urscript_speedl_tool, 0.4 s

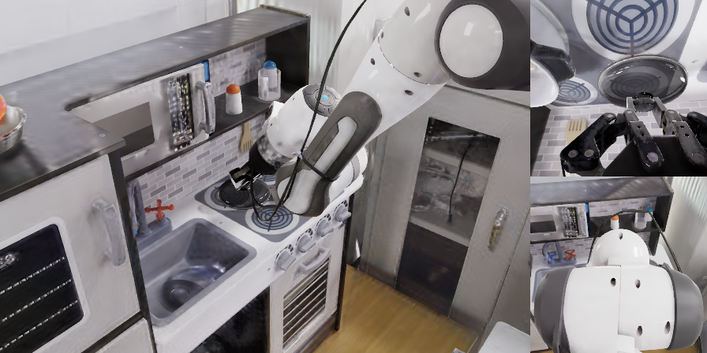R -51 601 909, -41 78 48, -76 0 -65, 30. Camera 737, 0 54 84, 100 1 0

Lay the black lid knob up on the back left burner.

speedl(in_tool([-0.020, -0.006, 0.049, 0.00, 0.00, 0.00]), a=5)
rq_move(255)
